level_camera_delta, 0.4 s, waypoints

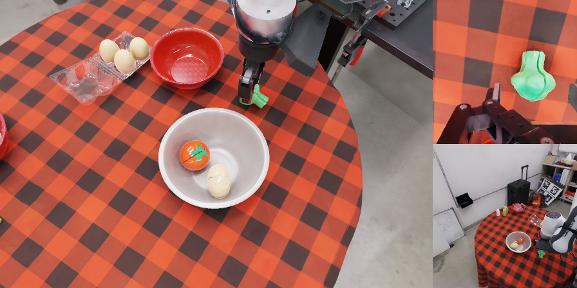R 78 546 413, 1 100 2, -37 2 -93, 76. Camera 599, 1 89 45, 100 -1 0

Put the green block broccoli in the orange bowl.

R498539497499500501499
